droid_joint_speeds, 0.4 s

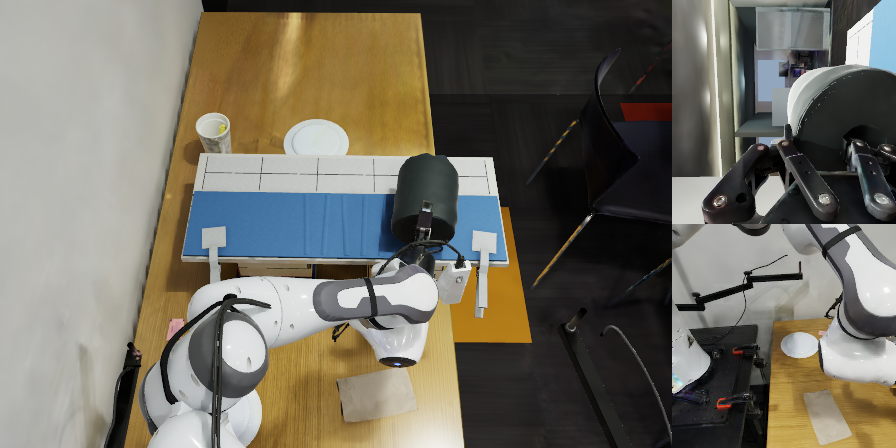R joints 44 65 -59 -118 -164 121 134, 725 -214 294, 97 -25 0, 0 0 -100, 47. Camera -24 -15 1369, 56 -1 -83, -1 -100 0

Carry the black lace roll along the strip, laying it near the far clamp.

[0.03, 0.26, -0.08, 0.03, -0.05, -0.13, 0.27, 0.90]
